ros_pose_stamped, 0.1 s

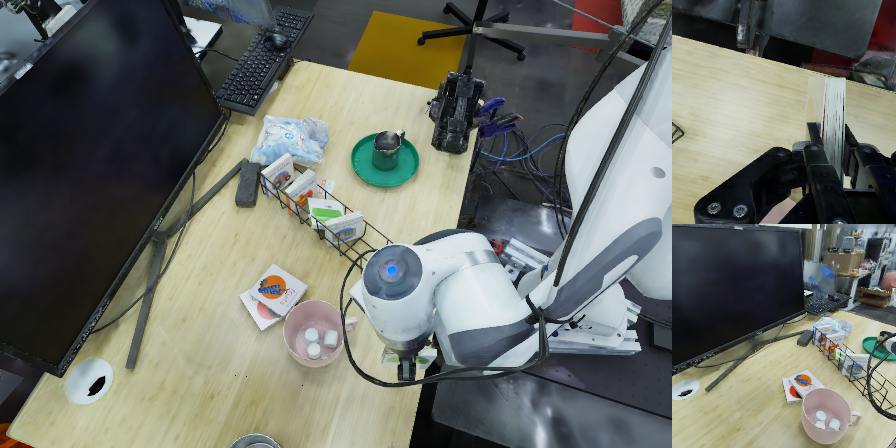R 265 240 161, -19 -6 -98, -22 97 -1, 18. Camera 319 494 972, 17 -49 -85, -95 -32 0
pose: {position: {x: 0.2648, y: 0.2404, z: 0.1614}, orientation: {x: 0.111, y: -0.989, z: 0.018, w: 0.098}}
gripper: {position: 0.0180}

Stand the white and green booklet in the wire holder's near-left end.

pose: {position: {x: 0.2680, y: 0.2251, z: 0.1744}, orientation: {x: 0.099, y: -0.990, z: 0.011, w: 0.097}}
gripper: {position: 0.0001}
